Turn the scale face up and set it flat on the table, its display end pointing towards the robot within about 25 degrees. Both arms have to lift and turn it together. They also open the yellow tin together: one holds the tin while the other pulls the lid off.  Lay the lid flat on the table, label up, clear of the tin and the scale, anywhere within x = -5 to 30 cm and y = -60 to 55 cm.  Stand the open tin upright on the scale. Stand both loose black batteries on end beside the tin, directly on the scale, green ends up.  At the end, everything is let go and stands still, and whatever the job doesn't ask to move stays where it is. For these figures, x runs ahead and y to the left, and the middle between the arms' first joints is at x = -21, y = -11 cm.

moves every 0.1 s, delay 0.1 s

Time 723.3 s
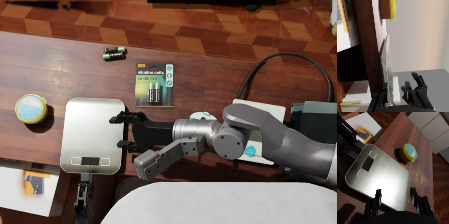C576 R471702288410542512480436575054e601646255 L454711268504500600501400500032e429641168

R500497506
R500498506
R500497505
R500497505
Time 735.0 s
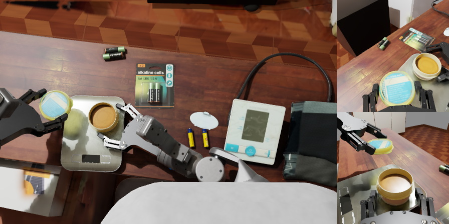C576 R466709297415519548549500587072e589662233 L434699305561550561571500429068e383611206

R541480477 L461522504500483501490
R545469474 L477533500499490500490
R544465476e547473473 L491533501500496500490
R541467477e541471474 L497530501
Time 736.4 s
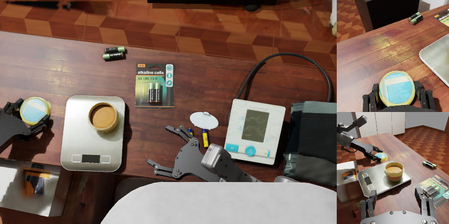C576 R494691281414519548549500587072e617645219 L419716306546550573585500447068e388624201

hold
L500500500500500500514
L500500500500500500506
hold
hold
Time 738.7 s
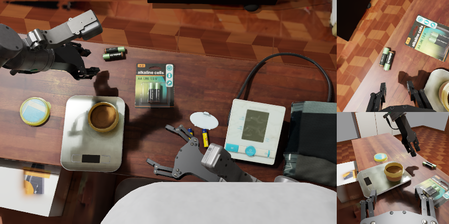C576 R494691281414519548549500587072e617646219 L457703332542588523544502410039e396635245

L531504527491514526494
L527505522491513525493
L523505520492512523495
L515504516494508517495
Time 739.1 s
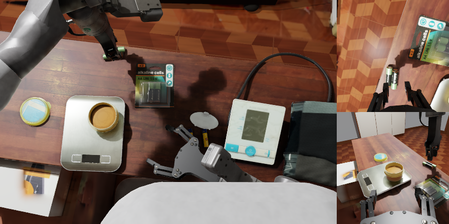C576 R494691281414519548549500587072e617646219 L468706341511599504525501403030e415630274

L510502511496505512500e535477528
L503501506498503506500e516484514
L499499505501502503500
L498500501
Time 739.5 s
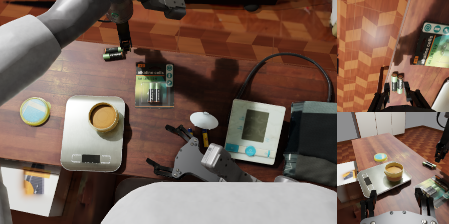C576 R494691281414519548549500587072e617646219 L472707345496600499519499402027e428623285

hold
hold
L501509500499503499500
L503517500499506499500
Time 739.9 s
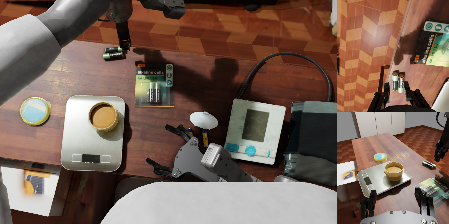C576 R494691281414519548549500587072e617646219 L472707345496600499518500402027e429623285

L503525499500505500500
L502527498500503500500e508505501
L497520496e502499501
L489510499
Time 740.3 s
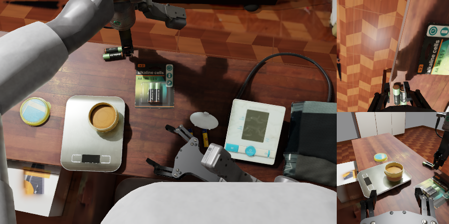C576 R494691281414519548549500587072e617646219 L473716345497600499512499401027e431626285

L488502501
L489501499
L496501499500501500495
L502501499500501500495
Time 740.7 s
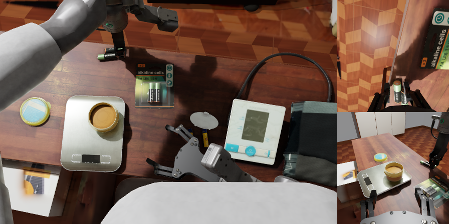C576 R494691281414519548549500587072e617646219 L469717345496600499512500401026e429625284

L503501499500501499475e501493503
L502500499500501499478e501493503
L498498501500501501488
L500499501500500500488
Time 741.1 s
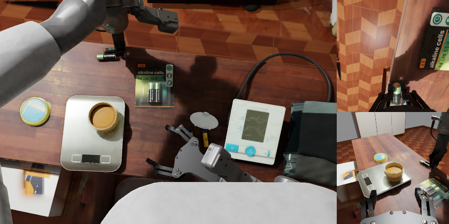C576 R494691281414519548549500587072e617646219 L469718344497600499512499401014e429623285

L501500501500500500488
hold
hold
hold
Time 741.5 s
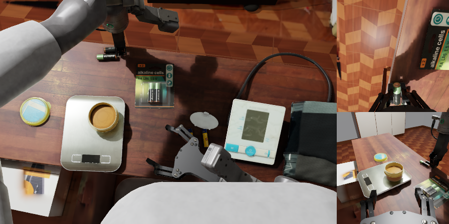C576 R494691281414519548549500587072e617646219 L469717345496600499512499401014e429623285

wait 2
L501489500
L501479500
L498469495503498494490
L494464489506496488490
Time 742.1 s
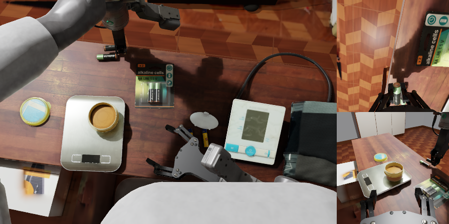C576 R494691281414519548549500587072e617646219 L470712344498600499511500401014e425622283

L487472479510492480490
L484483469512490474490
L478489462512490472490
L480487462513490471490
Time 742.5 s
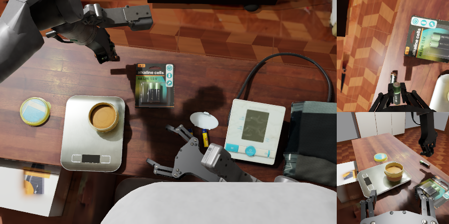C576 R494691281414519548549500587072e617646219 L465702336528595516524509403014e401621264

L478488462512490472490
L476490461512490473490
L476492461512490474490
L476496459510490474490
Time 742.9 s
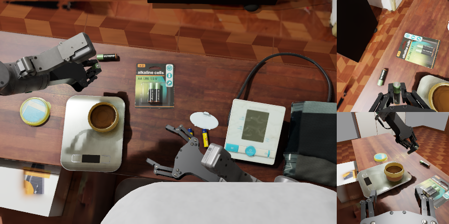C576 R494691281414519548549500587072e617646219 L458695323561568540543514411014e383614235

L477502459510490473490
L475508459510490473490
L477514460509490474490
L479518463509491476490
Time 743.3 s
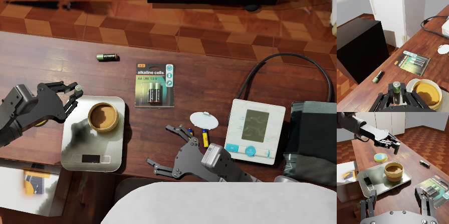C576 R494691281414519548549500587072e617646219 L450692309575528560560509420014e381608227

L486520471507493482490
L490523479504495488490
L495520490501498494490e509530491
L499521495e508522490
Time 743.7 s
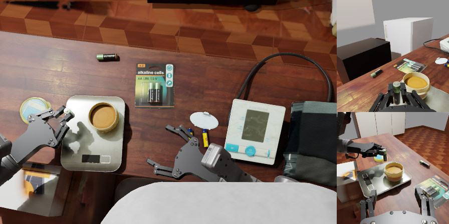C576 R494691281414519548549500587072e617646219 L445698300573504568568500426014e384621226

L497514501
L499511499
L500506500
L500502500
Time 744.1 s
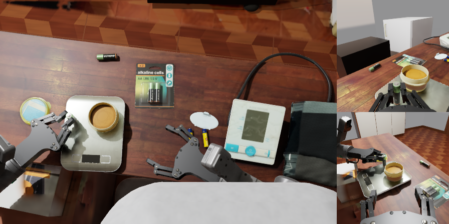C576 R494691281414519548549500587072e617646219 L445703299573503568568500427014e386627224

hold
hold
L500501500500500500514
L500501500500500500505
hold
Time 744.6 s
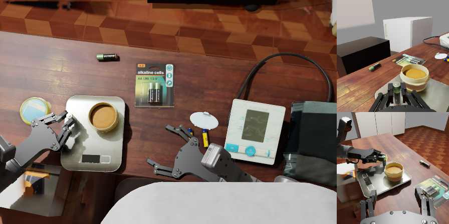C576 R494691281414519548549500587072e617646219 L445703299573503568568500427018e386627224

hold
hold
hold
hold
L500500500500500500513
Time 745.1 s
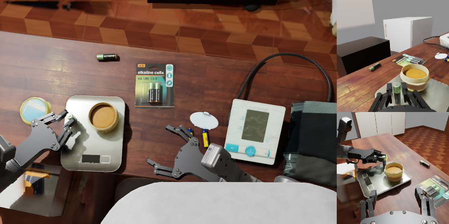C576 R494691281414519548549500587072e617646219 L445703299573503568568500427019e386627224

L500499500500500500513
L493499493500500500508
L486498486
L480487487
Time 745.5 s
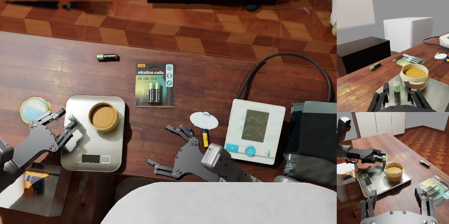C576 R494691281414519548549500587072e617646219 L443703298573503568568499427030e386626223

L477476491
L483471505499504505500
L490474515497508509500
L502485534495513515500
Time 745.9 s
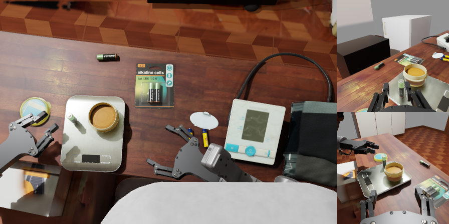C576 R494691281414519548549500587072e617646219 L435696297575509565566501424030e383617222

L512496546492517521500
L517496555493519523500
L517495558494520523500
L520500559493520523500
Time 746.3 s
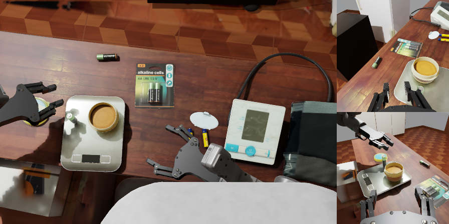C576 R494691281414519548549500587072e617646219 L440697312582542540542505409030e383613228

L522504560494519523500e527554548
L526507555494517520500e536546560
L528509550495515517500
L521509536496512513500
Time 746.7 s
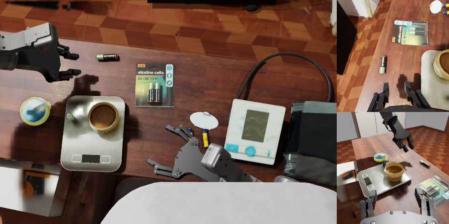C576 R494691281414519548549500587072e617646219 L448703331569571511513502401030e393630246

L516504525497508509500
L505502513499503505500
L502499505e501494507
L498500501e498494502
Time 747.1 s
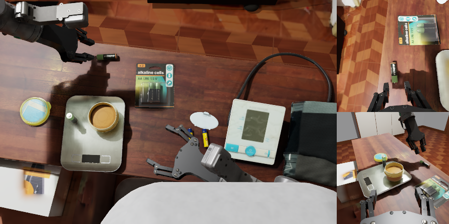C576 R494691281414519548549500587072e617646219 L454705339562578501503499400030e402633260

L497500501
L499499502
hold
hold
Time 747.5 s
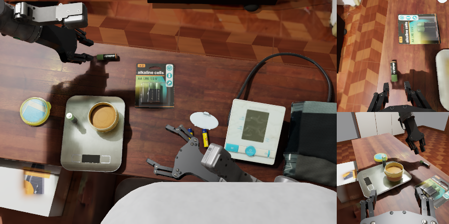C576 R494691281414519548549500587072e617646219 L453706339562579501503499400030e402632260

hold
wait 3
L505508501
L509515501
L512521500
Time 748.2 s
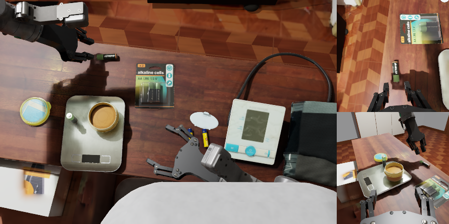C576 R494691281414519548549500587072e617646219 L454707340562579502504500400030e403632261

L510524499
L507521498e507502506
L505517497e504499506
L501509499499501501470
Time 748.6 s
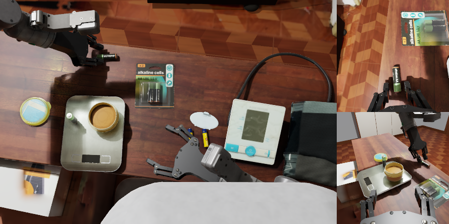C576 R494691281414519548549500587072e617646219 L458715340562579502503500400030e406634263

L501503500500500500470
L501499500500500500482
L501500499500500500488
L501500499500500500488
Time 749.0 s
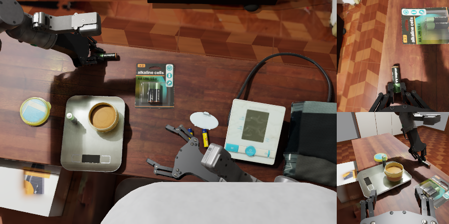C576 R494691281414519548549500587072e617646219 L458716340561579502503500400013e406634264

L501500499500500500488
hold
hold
hold
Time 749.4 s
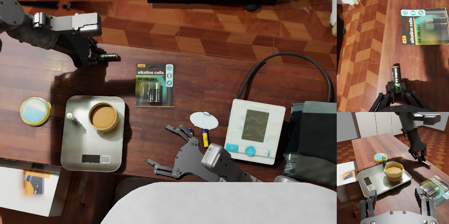C576 R494691281414519548549500587072e617646219 L458716340562579502503500400013e406634264

hold
L500490500
L500480500
L496465500506505500490
L493455499513510501490
L488463497520516502490
